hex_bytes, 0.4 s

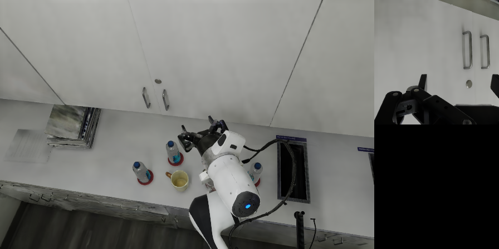R -21 732 427, -33 39 86, -94 -2 -35, 88. Camera 1408, -6 87 50, 100 7 0

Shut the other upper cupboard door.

done
